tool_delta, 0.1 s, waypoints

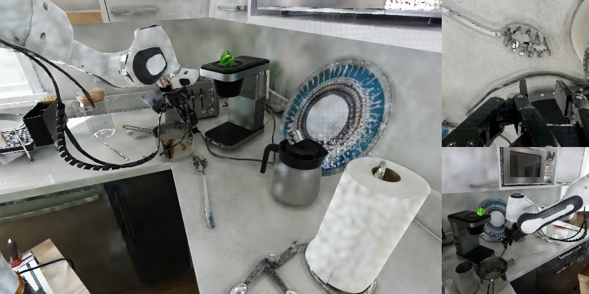R -112 383 753, 26 96 11, -52 5 85, 36. Camera 548, -1 52 85, 100 3 0

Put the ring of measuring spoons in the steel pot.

R504455505495499498501
